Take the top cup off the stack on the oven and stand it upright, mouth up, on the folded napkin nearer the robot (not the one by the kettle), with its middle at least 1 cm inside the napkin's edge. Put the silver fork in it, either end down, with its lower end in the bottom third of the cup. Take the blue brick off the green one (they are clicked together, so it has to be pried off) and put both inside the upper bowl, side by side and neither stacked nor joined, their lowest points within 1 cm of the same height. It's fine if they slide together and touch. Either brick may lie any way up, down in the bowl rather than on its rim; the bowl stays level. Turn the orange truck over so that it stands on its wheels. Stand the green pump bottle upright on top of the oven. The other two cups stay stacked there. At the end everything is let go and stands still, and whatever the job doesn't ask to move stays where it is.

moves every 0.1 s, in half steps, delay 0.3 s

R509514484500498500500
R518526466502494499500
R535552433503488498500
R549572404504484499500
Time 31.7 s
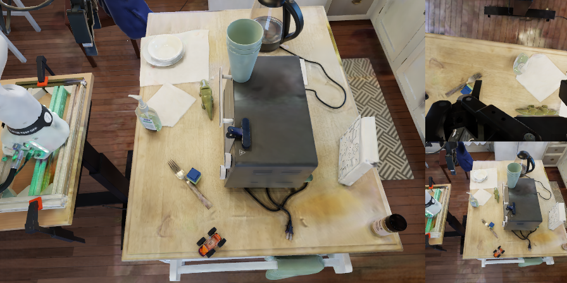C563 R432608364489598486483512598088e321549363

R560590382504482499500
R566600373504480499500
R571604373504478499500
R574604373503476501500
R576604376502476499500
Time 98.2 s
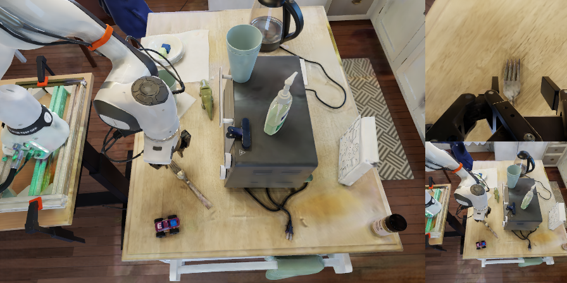C563 R463696332497600500575502566053e381552357

R507498488498498494500
R504498488498498494500
R502500489
R497500492
R495502496
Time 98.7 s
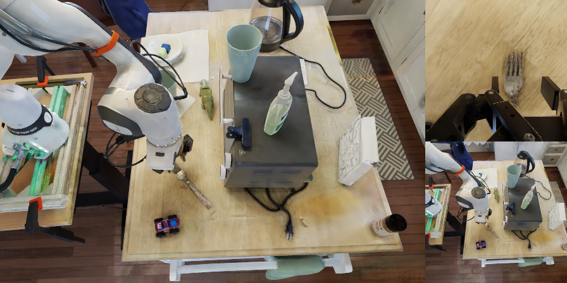C563 R465697330498600500575501566053e383553356

R493502500
R494502502
R497500502
hold
hold
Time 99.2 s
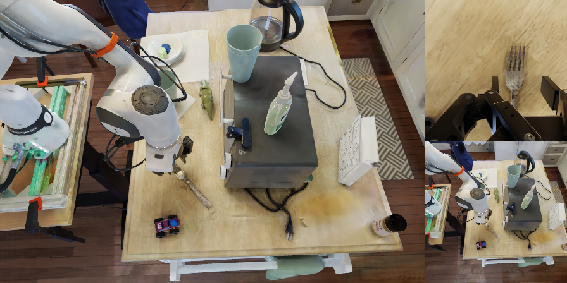C563 R465697329500600499575500566053e383553356

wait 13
R499520503501496502500
R499540503
R501554502501494502500
R503564498500494500500
R507564496
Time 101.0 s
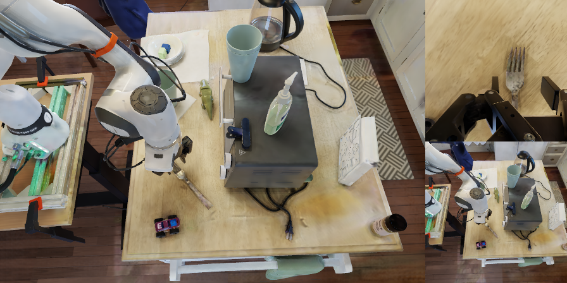C563 R465698329500600500574500567053e383553356

R508560494
R508544494
R510530493
R512518492
R513512494
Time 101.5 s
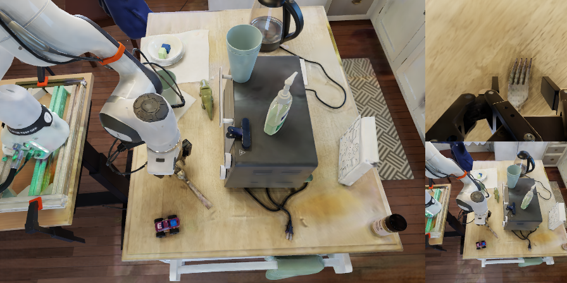C563 R464706330500600500573500569053e388556355

R513510494
R513512494
R511510495500500500460
R507508496500500500460
R503504498500500500460
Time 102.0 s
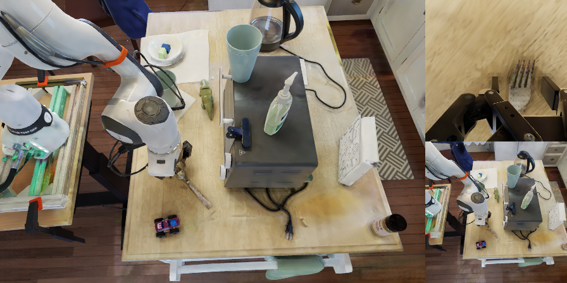C563 R464707329500600500573500569053e390557355

R500500500500500500460
R497502502501500502469
R493498504501500502475
R493498504501500502475
R493498504501500502475
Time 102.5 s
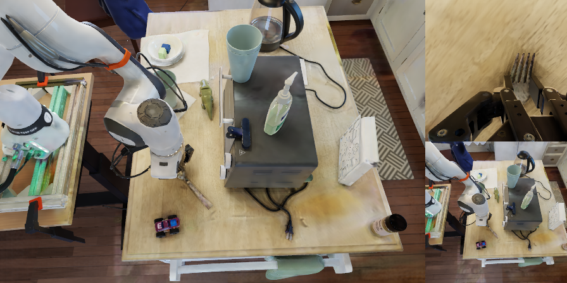C563 R466708328501600500573500569026e391557354

R493498504
R493498504
R493498504
R493498504
R493474504
R493448507
R490406521507500507490
R486366533512502511490
R482338563522504519490
R475328584530506523490
R470330602536506529490
R468338606540506531490
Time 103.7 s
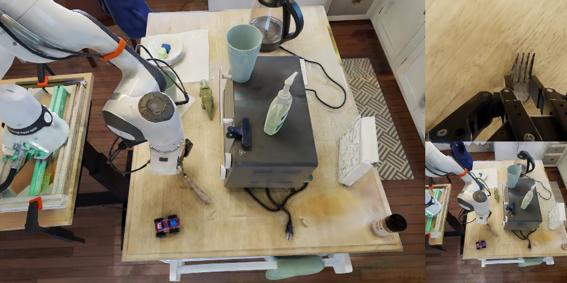C563 R465699332495600505573500569026e385554355

R467348609541506533490
R469356608541508535490
R469368615541508535490
R470374619540510538490
R467384626538510539490
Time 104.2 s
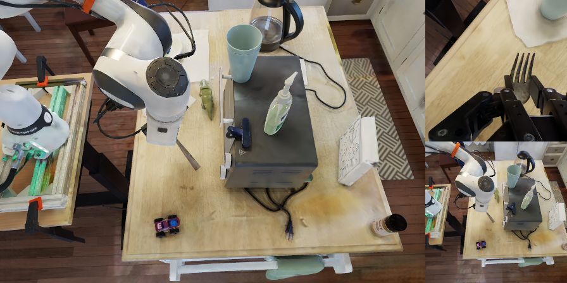C563 R459669352477593530575497566026e373549359

R466392632538510542490
R465404637536510543490
R465414642535510544490
R467432638532510544490
R469444632530508540490
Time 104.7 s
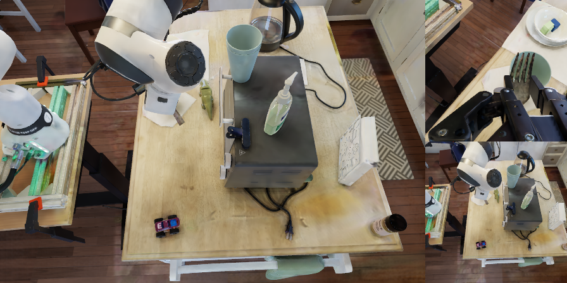C563 R452645378460572557578493563026e372548360

R475460606522508536490
R477472581516506530490
R484488544506506523490
R488498518500506517490
R491502501495506513490
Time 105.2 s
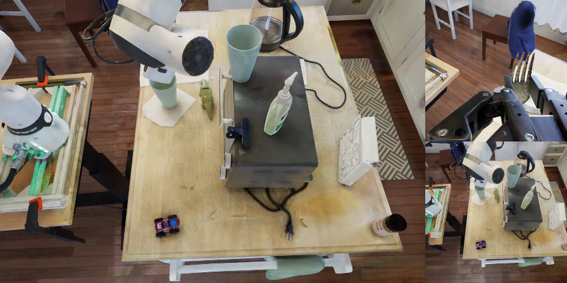C563 R446632404450546573580494559026e374549361

R493504497493506512490
R494504494491504511490
R494504494491504511490
R494504494493504507490
R494504494494502506490
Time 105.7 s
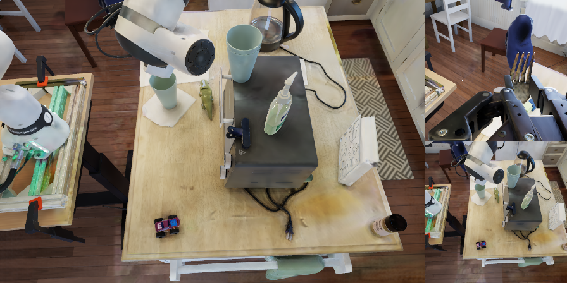C563 R445630409448540575581495558026e375549362

R495504496
R496502498
hold
hold
R498500497
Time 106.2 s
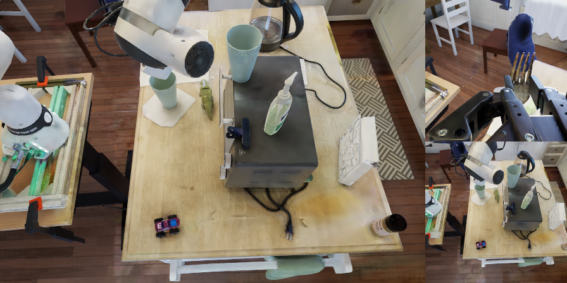C563 R445631408448540576582500557026e375549362

R499500496
R499500496
R499500496
hold
hold
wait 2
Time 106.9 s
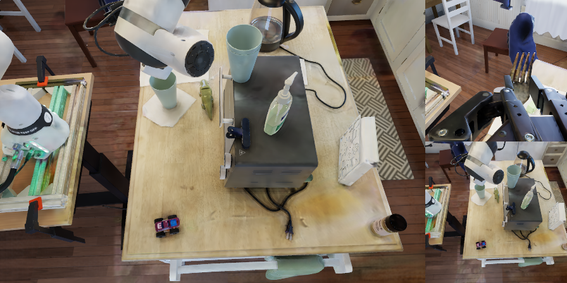C563 R444631408448540575582501557026e375549362

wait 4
R502522499
R503544498
R505578497
R508610497
R508632497
R507640500
R507638500
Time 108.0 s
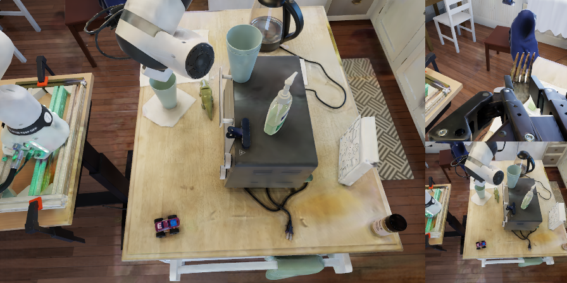C563 R444635407447541574582501557026e377550362

R507634503
R507612503
R505590504
R505570504
R505556504
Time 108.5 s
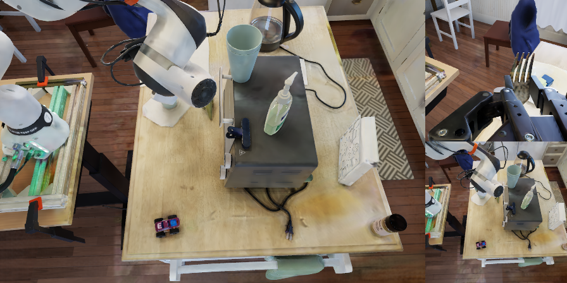C563 R445657406447540575582501557026e387555360

R505550504
R505550504
R505540504
R503532505
R503524505
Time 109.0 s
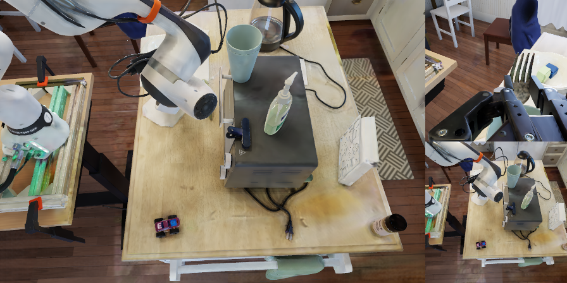C563 R445667406447540575582501557026e393558360

R505520504
R505518504
R505518504
R503516505
R503512505
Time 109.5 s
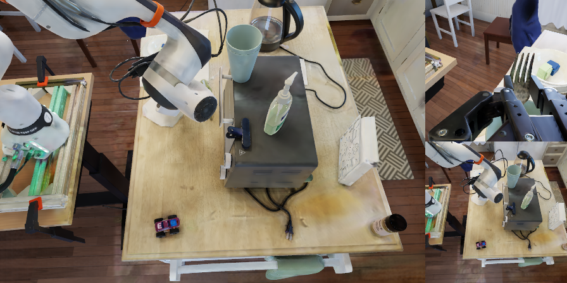C563 R445669406447540575582501557026e395559360

R502506503502500499520
R502506503502500499520
R502506503500500500520
R502504503500502500513
R502498503
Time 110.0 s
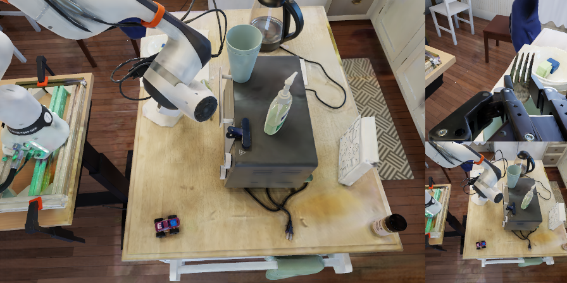C563 R445671406447541575582500557029e395560360

R503492501
R503490501
R503490501
R501490502
R501492502
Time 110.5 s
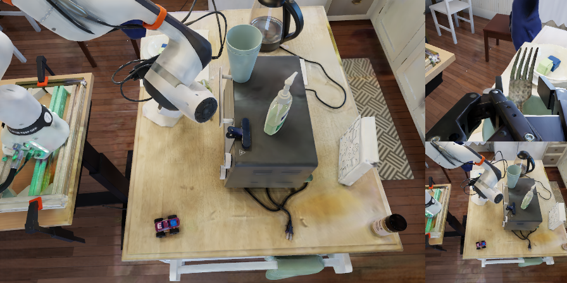C563 R445673406447541575582500558046e396560360

R498492501
R498492501
R497494499
R496496501
R494496499
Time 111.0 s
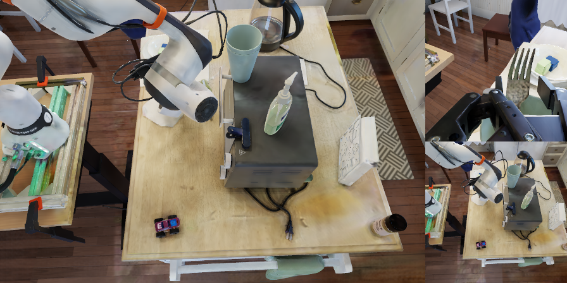C563 R446672407448541575582500557046e396560360

R494498499
R494498499
R494498499
hold
hold
hold
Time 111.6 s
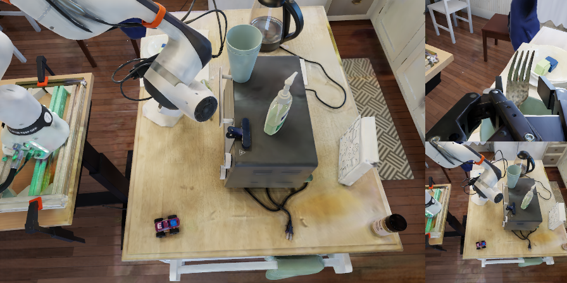C563 R446672407448541575582500557046e395560360

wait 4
R511480488
R519462475
R524434450500498500522
R527416429499498498522
R520420422497496499540
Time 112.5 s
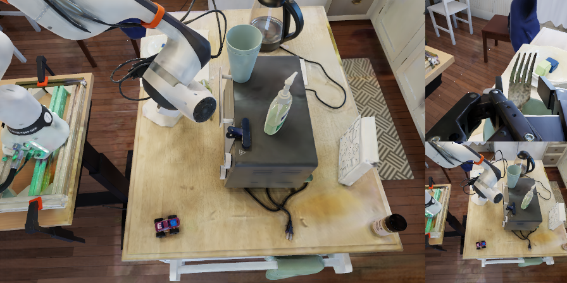C563 R445670406448540575582500557046e395559360

R508434422494496499531
R502464446494494499522
R499488467494494499513
R499504481494492502500
R498510487494492502500
